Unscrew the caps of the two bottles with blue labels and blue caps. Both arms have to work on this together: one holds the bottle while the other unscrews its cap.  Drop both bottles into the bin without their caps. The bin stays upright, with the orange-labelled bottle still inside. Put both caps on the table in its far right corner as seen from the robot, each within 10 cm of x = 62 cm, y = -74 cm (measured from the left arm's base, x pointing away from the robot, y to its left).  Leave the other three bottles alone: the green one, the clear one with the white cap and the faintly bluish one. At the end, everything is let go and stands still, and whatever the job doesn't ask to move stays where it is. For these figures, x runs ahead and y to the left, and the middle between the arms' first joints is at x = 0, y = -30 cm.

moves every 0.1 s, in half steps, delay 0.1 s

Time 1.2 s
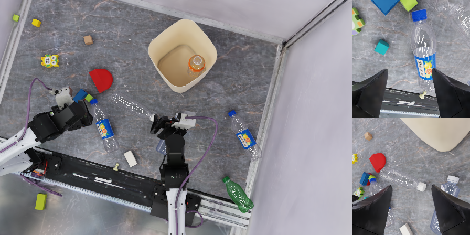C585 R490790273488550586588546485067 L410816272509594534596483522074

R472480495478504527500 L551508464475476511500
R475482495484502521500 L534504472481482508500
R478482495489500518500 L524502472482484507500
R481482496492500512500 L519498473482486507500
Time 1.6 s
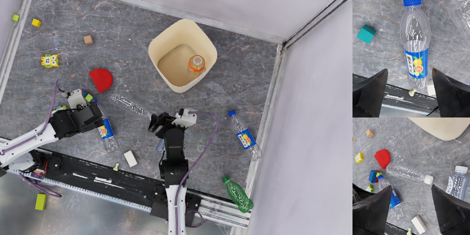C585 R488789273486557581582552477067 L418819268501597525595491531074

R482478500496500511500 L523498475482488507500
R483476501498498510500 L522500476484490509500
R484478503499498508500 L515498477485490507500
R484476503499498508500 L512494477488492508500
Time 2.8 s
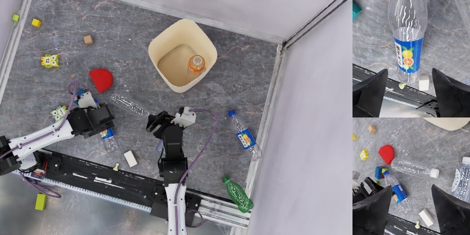C585 R485787272483561577578556473067 L426822264496599513592499539074

R496496501 L495488491
L495490491
L495494494
L495500494
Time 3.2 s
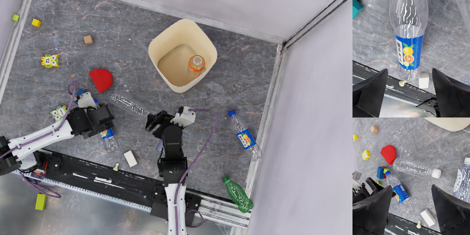C585 R485786273482561577578557473067 L426821263495599512592500540074

L496502498
hold
hold
hold
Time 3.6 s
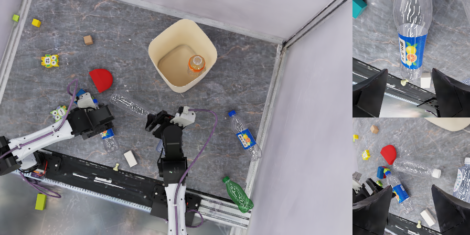C585 R484786273482561577578557473067 L425821262494599511592502540074

L509528495
L514558488502502499500
L515572484
L508592488
L509596498
L508574504
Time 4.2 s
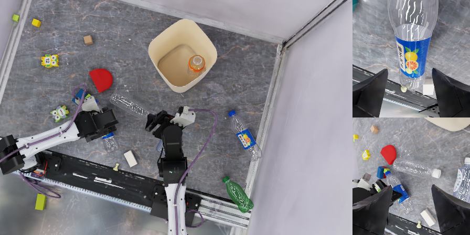C585 R484786273482561577578557473067 L426830260492599510592503539074

L508562506
L508550506503500495500
L507538505503500495493
L500534503502500499492
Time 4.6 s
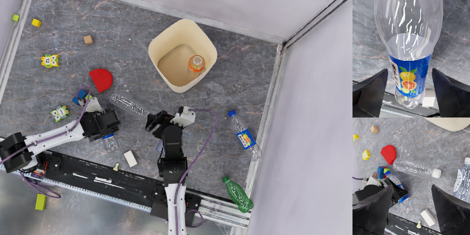C585 R484786273482561577578557473067 L427838260493599511592502539073

L498524501502500499460
L496516501502500499460
L492514499500500500460
L492514499501500502460
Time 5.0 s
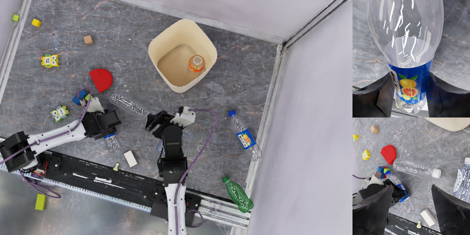C585 R484786273482561577578557473067 L428840261494599511592501539045

L492514499501500502460
L492514499501500502460
L492512499
L490512498
L492512499
L492512499
L492482499
L492452499
L492440499
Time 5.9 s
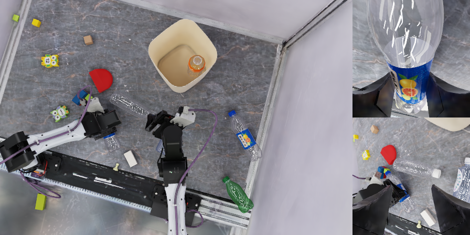C585 R484786273482561577578557473067 L428840260494599511592501539045

L492412499
L498390501
L500374503
L496392501
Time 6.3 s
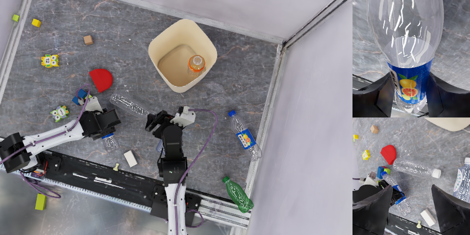C585 R484786273482561577578557473067 L428832261493599511592503539045

L488412502506514498490
L484428503510526499490
L486436512517540499490
L495436522522550495490
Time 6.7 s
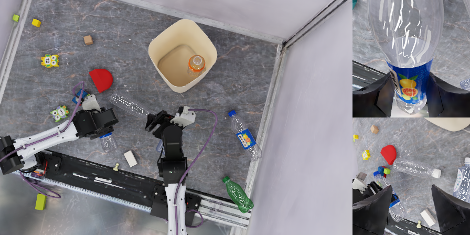C585 R484786273482561577578557473067 L428822261494599512594501535045

R496498498495500507500 L499438530528558492490
R492498496490502513500 L501438536529560491490
R483496496483502523500 L508438540532562491490
R481502493475502529500 L515438542533562490490
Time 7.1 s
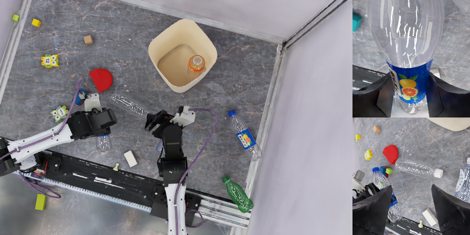C585 R484785273480560577576559474067 L426818263498598519599499512045

R478506490470504533500 L519438544535562489490
R479506484467504533500 L523438546535562489490
R480506483466506534500 L524436547537562487490
R479502481464506535500 L524436547537562487490
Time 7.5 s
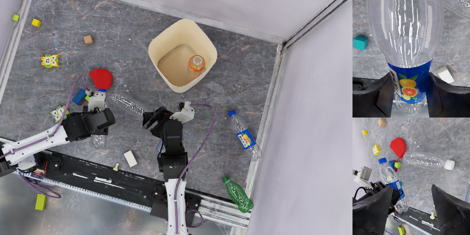C585 R480783273472565571568566467067 L427814266505596527599499485045

R479502481464506535500 L525436545538562486490
R480502480463506537500 L523438543539560488490
R480500480463506537500 L522442542541560489490
R480498480463506537500 L520450539540558492490
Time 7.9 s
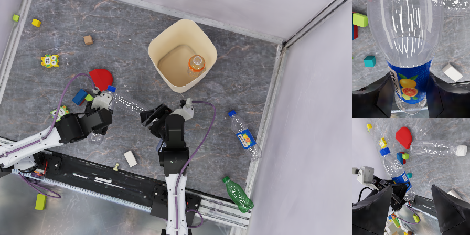C585 R476782272463568563557570457067 L429809271518592535591498458045

R478496480462506535500 L518456537540558492490
R476494478462506535500 L520458536540558492490
R479490478462508535500 L523456533542558488490
R481490477459508535500 L524454532544556487490
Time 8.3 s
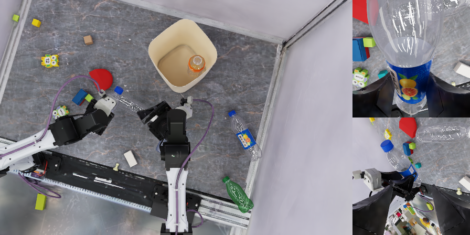C585 R473780272454570555545571446067 L430807274528587540577505436045

R482488479459508535500 L527454529542556485490
R482488479459508535500 L529454528542556485490
R482488479456508535500 L532456525543556482490
R483486480456508535500 L531458524544556481490
